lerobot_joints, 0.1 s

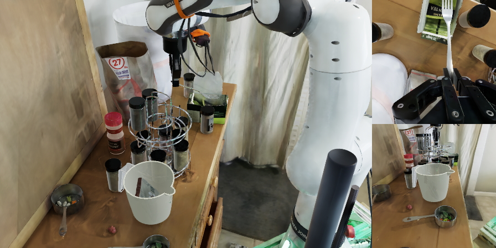R joints 11 13 -4 -109 0 122 -61, 604 73 162, -1 2 -100, -93 36 1, 11. Camera -395 567 797, 71 -38 -59, -47 -88 0
{"j1.pos": 10.7, "j2.pos": 13.0, "j3.pos": -4.0, "j4.pos": -108.9, "j5.pos": 0.3, "j6.pos": 121.7, "j7.pos": -61.1, "grip.pos": 13}

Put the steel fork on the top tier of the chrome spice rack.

{"j1.pos": 11.4, "j2.pos": 6.0, "j3.pos": -3.5, "j4.pos": -104.7, "j5.pos": -2.1, "j6.pos": 110.3, "j7.pos": -61.2, "grip.pos": 0}
